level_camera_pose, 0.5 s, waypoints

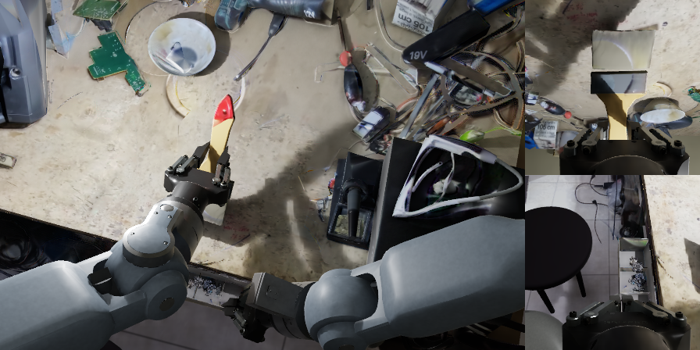R -60 1099 199, -54 83 16, 27 -1 96, 3. L -68 959 413, 23 56 80, -96 0 28, 26. Camera 1082, 0 93 36, 100 0 0
R485775300446583516527499596003 L483740353523556580404500528026

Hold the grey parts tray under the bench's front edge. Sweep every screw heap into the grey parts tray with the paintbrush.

R485775300446583516527499596000 L483740355523556580404500527000
